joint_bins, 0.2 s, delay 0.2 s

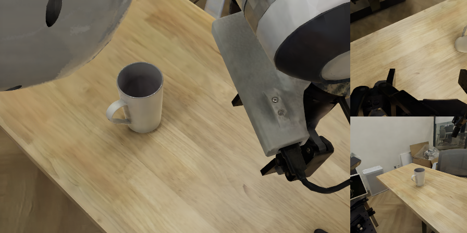R joints -3 5 -12 -116 14 108 5, 505 -79 346, -17 27 -95, 45 88 17, 84. Camera 196 -247 894, 40 39 -83, 69 -72 0

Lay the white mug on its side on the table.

128 147 131 143 139 121 136 255
